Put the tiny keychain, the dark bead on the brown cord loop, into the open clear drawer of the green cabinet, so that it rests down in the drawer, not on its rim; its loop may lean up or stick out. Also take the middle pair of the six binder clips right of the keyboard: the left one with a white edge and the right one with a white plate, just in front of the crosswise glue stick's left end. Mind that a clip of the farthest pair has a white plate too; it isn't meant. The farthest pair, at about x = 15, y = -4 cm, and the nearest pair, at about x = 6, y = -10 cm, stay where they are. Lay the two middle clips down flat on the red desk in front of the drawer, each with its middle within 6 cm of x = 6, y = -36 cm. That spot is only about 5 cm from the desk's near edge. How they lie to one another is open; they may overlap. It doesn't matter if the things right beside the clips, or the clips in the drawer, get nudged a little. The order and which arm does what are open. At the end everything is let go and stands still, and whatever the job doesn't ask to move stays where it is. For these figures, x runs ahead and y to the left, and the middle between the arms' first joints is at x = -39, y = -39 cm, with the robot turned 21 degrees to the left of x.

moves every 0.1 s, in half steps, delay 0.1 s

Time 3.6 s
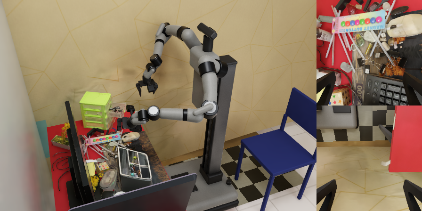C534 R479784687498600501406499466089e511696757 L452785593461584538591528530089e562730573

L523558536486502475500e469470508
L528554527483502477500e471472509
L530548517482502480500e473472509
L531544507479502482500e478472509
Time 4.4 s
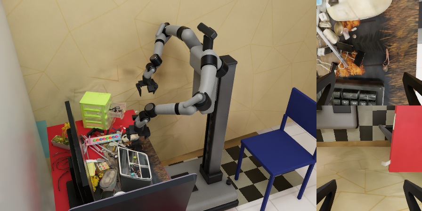C534 R479784687498600501406499466089e511696757 L468807599491598516597505524089e553721576

L524516481482502491500e487480506
L520512480483502494500e489482507
L516510480485500494500e492486505
L512506485489500496500e492490505
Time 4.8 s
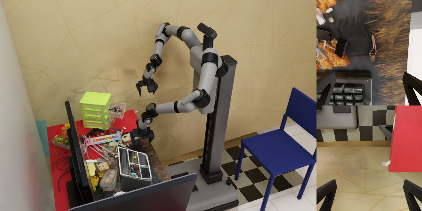C534 R479784687498600501406499466089e511696757 L475811595499600504597500523089e551717577

L506502489492500497500e494492504
L503500492e497496503
L497498497e497498501
hold
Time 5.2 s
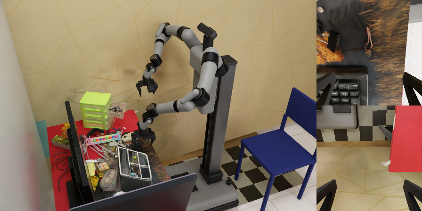C534 R479784687498600501406499466089e511696757 L477812594501600499597499523089e550716577

hold
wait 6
R497496509500486500500 L499514504500500500460
R496492518500472500500 L498526506500500500460
R493492531503468499500 L500532511500500500460
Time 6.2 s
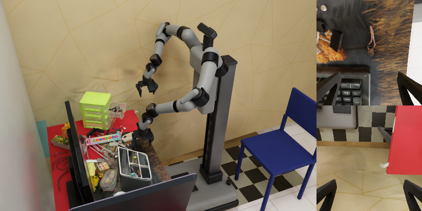C534 R479784687498600500409498459089e512695758 L476813593500600499597500523064e549717578

R491490531503468499500 L500534511501500498476
R493492530501468498500e530460507 L498530510500502500492
R493492530501466498500e528462504 L498526506
R487486517501482503500 L498514506
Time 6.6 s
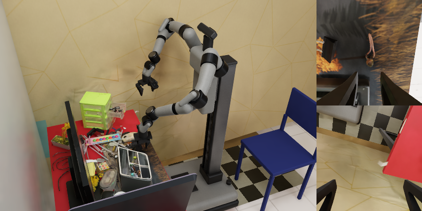C534 R479784693501600500422501438089e517689760 L476819594501600498597500523030e548720580

R487486512500484504500 L499512504
R494494515500478500500 L497512501
R494494521502480501500 L499514502
R493494514504490501500 L499508502
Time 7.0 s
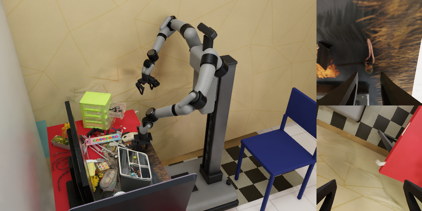C534 R478783695500600499431499427089e520686761 L476822595501600498597500523030e547722580

R497492509502490501500 L497506501
R496494511500486500500 L497506501
R493494514502484501500 L497508501
R490494515502486501500 L497508501
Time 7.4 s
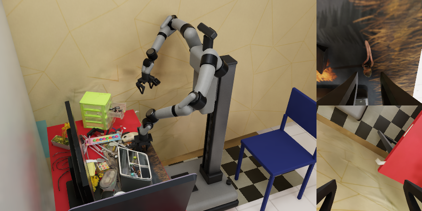C534 R477782697500600499439499421089e522685762 L477824595501600498597499522030e547723581

R494492511502488501500 L495506502
R497494509502494501500 L496504500
R497496508 L496502500
R496496505 L497502501
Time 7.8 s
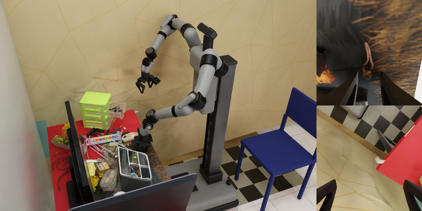C534 R477782698501600498443499418089e523684762 L477825595501600498597499522029e547724581

R497496503 L496502500
R499496504 L497502503
R499498504 L497502501
L497502501
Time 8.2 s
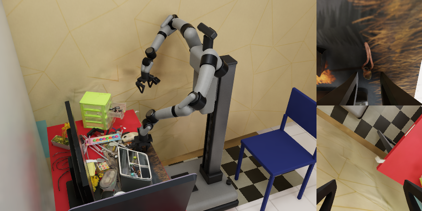C534 R477781698500600499443499418089e523684762 L477825595501600498597499522029e547724581

L497502501
hold
hold
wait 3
L497502501500500500477
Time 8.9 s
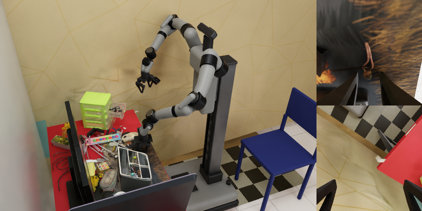C534 R477781699500600499443500418089e523684762 L476825595501600498597499522029e547724581

L497502501500500500477
L499502502502500501489
hold
L504502501
